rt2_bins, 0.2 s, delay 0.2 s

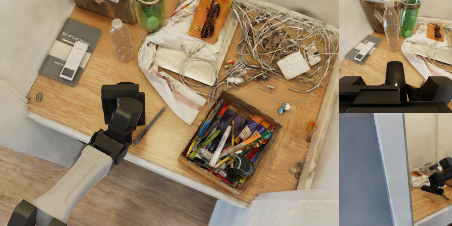R 535 44 67, 67 39 -63, 47 -88 -5, 60. Camera 360 -186 1007, 23 11 -97, 45 -89 0

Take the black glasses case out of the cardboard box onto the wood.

0 126 138 121 128 128 137 100
